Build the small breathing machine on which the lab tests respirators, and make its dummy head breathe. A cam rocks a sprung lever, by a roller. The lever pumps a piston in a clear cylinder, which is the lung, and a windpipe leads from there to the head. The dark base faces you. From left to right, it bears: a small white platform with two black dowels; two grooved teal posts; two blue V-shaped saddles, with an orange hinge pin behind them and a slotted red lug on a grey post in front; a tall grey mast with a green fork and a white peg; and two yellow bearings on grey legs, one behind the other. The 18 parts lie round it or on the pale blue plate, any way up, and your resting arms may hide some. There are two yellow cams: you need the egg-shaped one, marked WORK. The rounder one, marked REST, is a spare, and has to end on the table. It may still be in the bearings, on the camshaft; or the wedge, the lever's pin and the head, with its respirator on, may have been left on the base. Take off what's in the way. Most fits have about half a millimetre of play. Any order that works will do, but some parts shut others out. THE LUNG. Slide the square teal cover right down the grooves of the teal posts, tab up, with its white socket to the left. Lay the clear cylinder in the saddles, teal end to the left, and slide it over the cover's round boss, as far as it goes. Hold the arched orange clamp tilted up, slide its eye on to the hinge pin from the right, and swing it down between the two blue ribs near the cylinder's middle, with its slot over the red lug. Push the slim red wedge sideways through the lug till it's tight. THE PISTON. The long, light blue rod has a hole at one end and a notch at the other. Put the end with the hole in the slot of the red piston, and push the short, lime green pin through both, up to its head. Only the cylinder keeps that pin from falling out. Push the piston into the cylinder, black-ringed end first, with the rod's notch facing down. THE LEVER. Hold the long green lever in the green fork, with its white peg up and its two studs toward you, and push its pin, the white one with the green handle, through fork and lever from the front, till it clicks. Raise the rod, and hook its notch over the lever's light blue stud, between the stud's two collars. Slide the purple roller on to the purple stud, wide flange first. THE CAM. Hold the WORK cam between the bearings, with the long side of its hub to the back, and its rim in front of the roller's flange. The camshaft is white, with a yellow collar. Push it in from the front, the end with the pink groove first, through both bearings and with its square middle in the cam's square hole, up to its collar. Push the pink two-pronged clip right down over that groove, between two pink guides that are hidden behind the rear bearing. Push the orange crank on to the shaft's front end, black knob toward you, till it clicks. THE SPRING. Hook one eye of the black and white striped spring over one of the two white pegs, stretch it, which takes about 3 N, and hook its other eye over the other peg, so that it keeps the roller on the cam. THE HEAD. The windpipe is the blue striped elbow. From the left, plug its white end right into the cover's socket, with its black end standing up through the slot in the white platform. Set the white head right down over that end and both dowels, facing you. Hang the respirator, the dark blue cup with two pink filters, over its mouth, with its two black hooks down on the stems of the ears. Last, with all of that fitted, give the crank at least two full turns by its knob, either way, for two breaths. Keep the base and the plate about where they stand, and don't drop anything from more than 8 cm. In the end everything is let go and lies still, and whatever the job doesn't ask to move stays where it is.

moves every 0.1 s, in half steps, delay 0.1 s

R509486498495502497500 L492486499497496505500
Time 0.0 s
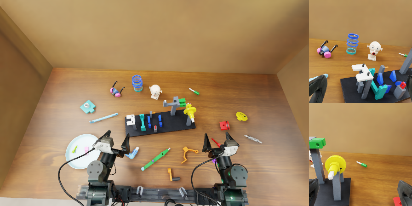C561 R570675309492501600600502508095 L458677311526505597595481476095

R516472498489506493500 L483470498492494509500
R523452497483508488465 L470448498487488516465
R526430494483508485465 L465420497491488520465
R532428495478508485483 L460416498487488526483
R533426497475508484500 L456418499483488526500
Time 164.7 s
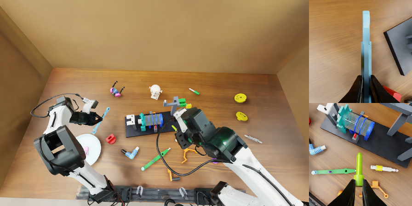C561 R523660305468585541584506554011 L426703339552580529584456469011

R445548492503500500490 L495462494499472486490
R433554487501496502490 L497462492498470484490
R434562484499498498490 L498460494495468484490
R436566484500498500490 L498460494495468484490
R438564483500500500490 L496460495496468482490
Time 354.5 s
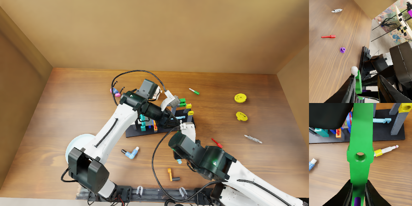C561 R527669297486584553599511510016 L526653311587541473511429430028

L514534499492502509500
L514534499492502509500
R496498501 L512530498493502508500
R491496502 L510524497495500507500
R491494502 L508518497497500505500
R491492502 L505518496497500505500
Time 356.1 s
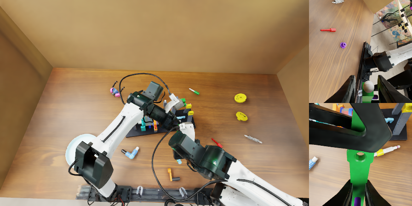C561 R526669297484584552599511513016 L529659310584544469514427434028

L493488501
L497492500
hold
hold
hold
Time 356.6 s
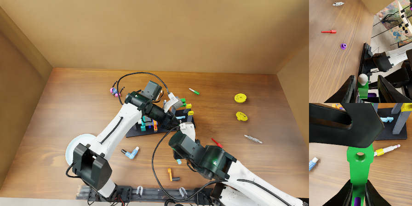C561 R526669297484584552599512511016 L528657310585544470513427432028

L498502504499498498492
L496504508499498498492
L497504505499498498491
L500502503499500498494
hold
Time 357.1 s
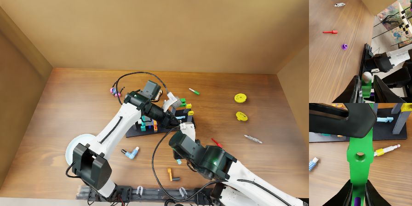C561 R526669297484584552599512511016 L527657311585544471514428433017

hold
hold
hold
L501502502499500498485
L501502502499500498485
L500502500497500500491
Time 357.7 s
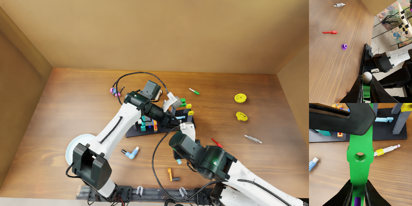C561 R526669297484584552599512511016 L527657311585543471514427433010

L500502500498500501491
L500502500498500501491
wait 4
R500500500500500497514
R500500500500500497513
R500500500502500499509
hold
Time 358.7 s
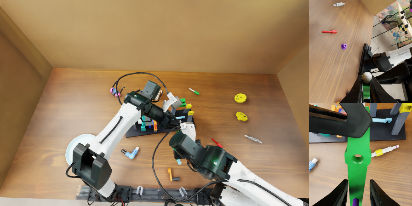C561 R526669297485584553599511511028 L527657311585543470514427433009

hold
hold
R493478495501500504500
R490452490505500509500
R494444487505502509500
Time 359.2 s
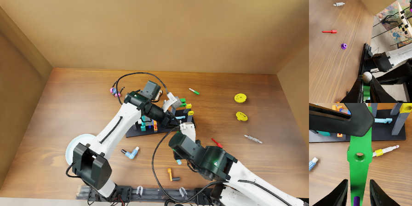C561 R526667297484583553599511512028 L527657311585543470514427433009

R500454484505504506500
R508462481
R509460480
R507456499497506502500 L516498513512502498492
R505458519492506499500 L529496523523506497492
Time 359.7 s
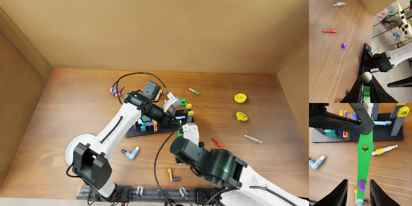C561 R527657292483582554598513512028 L528658311585543470514427433009

R511448530490506500500 L535500534533506500492
R518444529488504502500 L535504534535506503492
R518444519491500505500 L530508525534504504492
R525444516493496508500 L530510528535502505492
R534450514493494508500 L529510530536502507492
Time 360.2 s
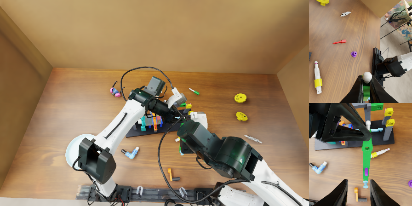C561 R531645298485584553599514506028 L532658318585546476511439421009

R540446515493492508500 L532510534536502507492
R543454522495486507510 L534508537538502506492
R546462530495478507510 L534508537539502507492
R544472529494474505505 L534504537538500506492
R528494542494466502500 L534502537538500506492
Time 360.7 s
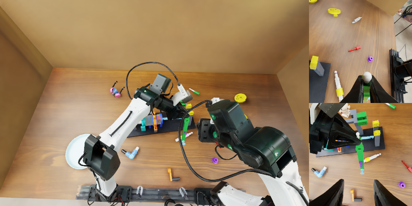C561 R544633303483583553598518503037 L538659325584552485511457410009

R515514557494462502500 L534502537538500506492
R509526569492460503500 L536500535538500506492
R499520550497466505500 L527500524529498505492
R496526547496468508500 L526498523527498504492
R502536547496470508500 L527496527527498504492
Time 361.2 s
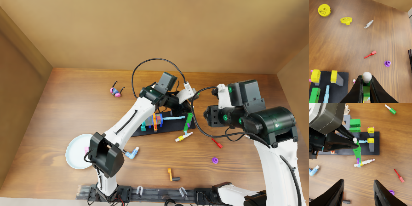C561 R550635315476585548597518517037 L543660332583555496511477403009

R509556559491472507500 L532496531531498504492
R503556546488476507500 L526498523527498504492
R503558546489476509500 L523496520522498505492
R509558549493476511500 L523492520522498503492
R516568559493476513500 L526490523524498501492
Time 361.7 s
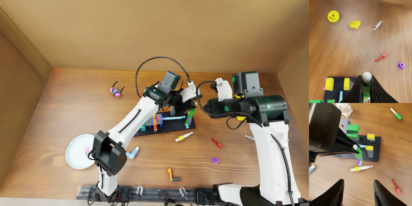C561 R554642325471586543595519525037 L546660336583556503511489401009

R507556541492480512500 L520494515518498504492
R505556539494480512500 L515498509514496504492
R509554544498480514500 L509500505511496504492
R518566552497480515500 L505502503511496504492
R519578553495480517500 L504502499508496504492
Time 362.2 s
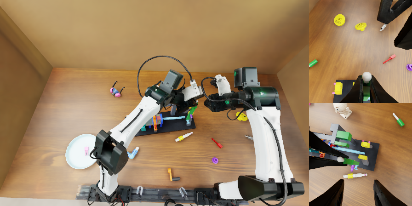C561 R559653337465585539591522534037 L548660339582556508513496401009

R518578552498478517500 L505502496508498504492
R519576549498478517500 L505504493505498503492
R519576546499480518500 L505504493
R520580545502480519500 L504504492
R520580541502480519500 L505504491
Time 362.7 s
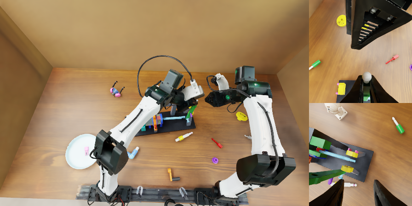C561 R564665348458583537587525542037 L548660340582556510513498401009

R520580538505480519500 L504502492
R520582538506480521500 L501494494
R520582535506482521500 L498490497
R519584534508482519500 L496490498
R519586531511482520500 L498488497
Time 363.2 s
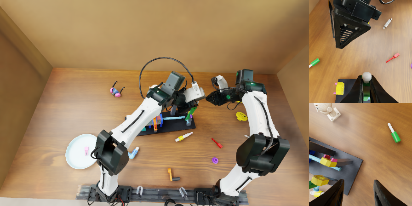C561 R570679358451578538582527551037 L549662339581558511514499401009

R520584528511482520500 L499486498
R520586528511482520500 L499490498
R518586529513482520500 L502496499
R517586528515482519500
R518582529519482518500
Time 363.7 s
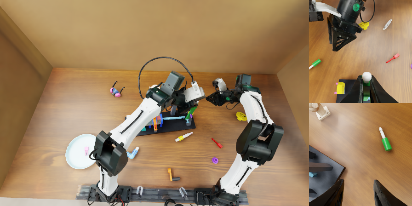C561 R576694368444572541576524560037 L548660339581557511514500401009

R519578534525482516500
R518570532525482516500
R518564532527482514500
R516556533531482514500
R516540536532484511500
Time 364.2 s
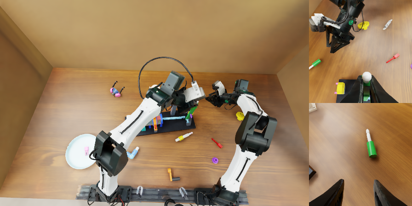C561 R580709379439562549569512571037 L548660339581557511514500401009

R509520521522486511500
R505502516523486510500
R508490519532486508500
R501496517526488510500
R492510506512490511500
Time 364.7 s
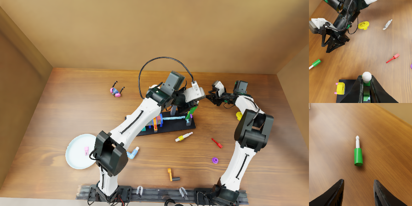C561 R581710385436555554565499576037 L549660339581557511514500401009

R487522500502492512500
R487520503502494512500
R487514506503494510500
R481512505503494510500
R475514504502494512500
